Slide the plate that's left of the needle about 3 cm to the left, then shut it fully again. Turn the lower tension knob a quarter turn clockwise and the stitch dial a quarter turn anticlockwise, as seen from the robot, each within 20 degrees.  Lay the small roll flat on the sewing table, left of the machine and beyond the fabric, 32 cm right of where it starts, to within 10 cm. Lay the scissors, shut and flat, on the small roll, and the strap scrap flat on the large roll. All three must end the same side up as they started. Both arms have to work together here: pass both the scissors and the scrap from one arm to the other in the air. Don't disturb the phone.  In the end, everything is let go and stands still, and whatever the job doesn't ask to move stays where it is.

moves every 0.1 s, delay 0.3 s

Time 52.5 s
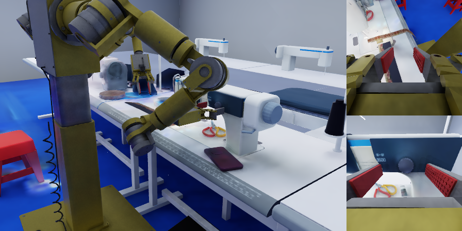C519 R543581516582500557557500418085e529538447 L468589602517577438403500474043e389561666

R500500500500500500495
R500500500500500500495
R500500500500500500494
R500500500500500500494
R500500500500500500494
R500500500500500500494
R500500500500500500494
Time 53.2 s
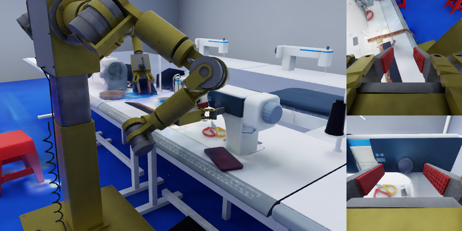C519 R544581516582500557557500418079e529538447 L468589602517577438403500474043e389561666

R500500500500500500494
R500500500500500500494
R500500500500500500494
R500500500500500500494
R500500500500500500494
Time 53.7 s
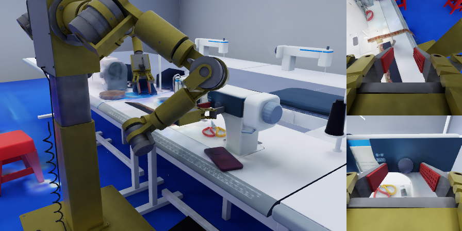C519 R544581516582500557557500418066e529538447 L468589602517577438403500474043e389561666

R500500500500500500494
R500500500500500500494
R500500500500500500494
R500500500500500500494
R500500500500500500494
